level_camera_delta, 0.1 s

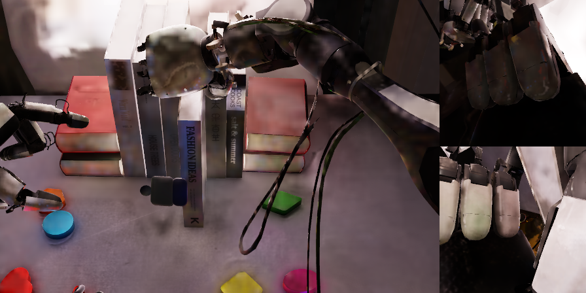R -43 567 689, 0 98 17, 100 0 -2, 39, tips 38 104 72, 42 40 78, 25 77 8, 41 75 -4, 54 73 -18. L -215 599 568, 97 5 -23, 23 -45 87, 96, tips 30 -133 79, 29 -9 84, 24 -73 13, 39 -71 1, 53 -71 -12. Camera 796, 0 71 71, 100 0 0

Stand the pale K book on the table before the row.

R500500500500500500461t500496499i500504499
